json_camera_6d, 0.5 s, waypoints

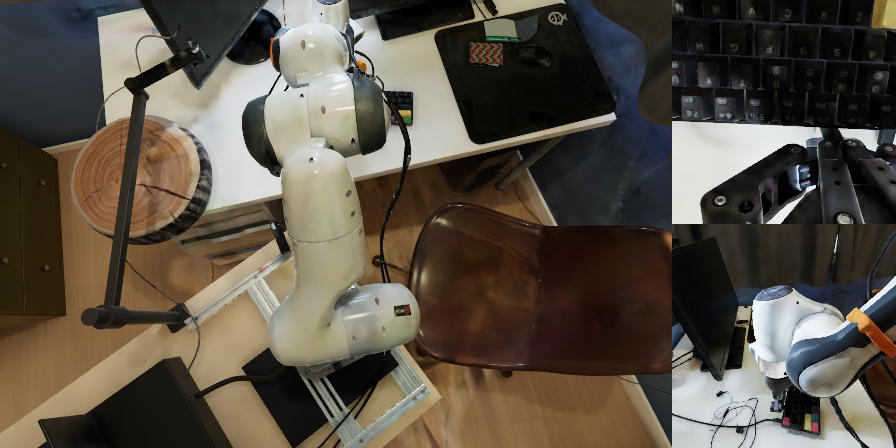R -1 -411 1160, 4 24 97, -100 1 4, 0. Camera 1046, -3 -24 -97
{"arm": {"position": [-0.001, -0.411, 1.160], "rotation": [0.000, 0.970, -0.245, -0.999, 0.010, 0.041], "gripper": 0.000}}

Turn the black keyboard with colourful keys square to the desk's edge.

{"arm": {"position": [-0.012, -0.342, 1.136], "rotation": [0.264, 0.934, -0.240, -0.964, 0.264, -0.034], "gripper": 0.000}}
